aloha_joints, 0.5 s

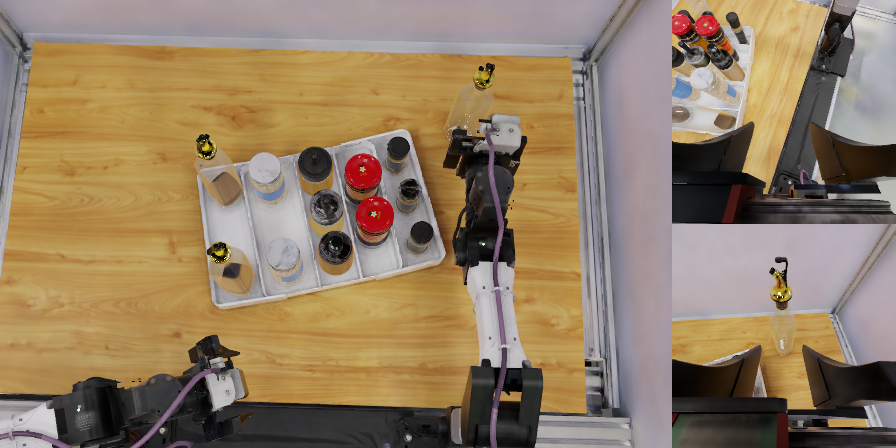R joints 0 90 62 16 3 3, 498 -317 234, 97 -6 -22, -6 -100 -2, 65. L joints -74 43 46 -35 -3 -1, 76 59 224, 27 -82 -51, -95 -31 0, 90. Camera 17 -92 1465, 25 1 -97, 3 -100 0
[-1.300, 0.742, 0.810, -0.603, -0.049, -0.019, 1.00, 0.001, 1.579, 1.085, 0.275, 0.049, 0.046, 0.72]

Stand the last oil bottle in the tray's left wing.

[-1.300, 0.742, 0.810, -0.603, -0.049, -0.019, 1.00, -0.020, 1.614, 1.137, 0.292, 0.007, 0.015, 0.71]
